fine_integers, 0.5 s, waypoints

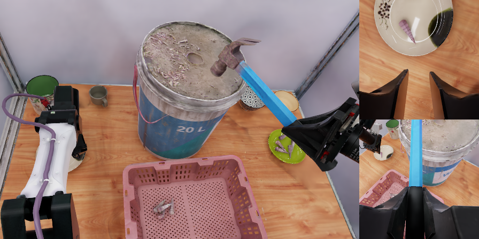R 266 -121 468, 76 60 -24, 61 -79 -5, 21. L 402 352 112, 34 22 -92, 38 -92 -8, 33. Camera 6 193 867, 56 -19 -81, -10 -98 16
26635,-12054,46835,-20768,-6642,-15968,2059,40240,35217,11217,-28838,-5446,-5692,3331

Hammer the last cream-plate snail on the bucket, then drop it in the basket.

26634,-12053,46832,-20769,-6631,-15962,0,44655,41302,5527,-26316,-11156,-3420,3356
